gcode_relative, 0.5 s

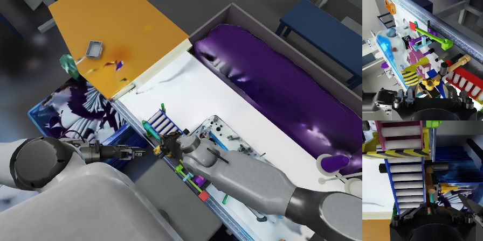R 261 205 190, 0 59 -81, -100 -2 -1, 8. L 177 210 175, 73 -55 -41, -1 59 -80, 55. Camera 137 -34 1086, 24 25 -94, 73 -69 0

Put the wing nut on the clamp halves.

T1 G91 G1 X0.4 Y-0.1 Z-0.1 A0.0 B0.0 C0.0 S0.0
T2 G91 G1 X-1.1 Y1.8 Z-5.4 A-10.0 B-10.4 C-1.0 S0.0
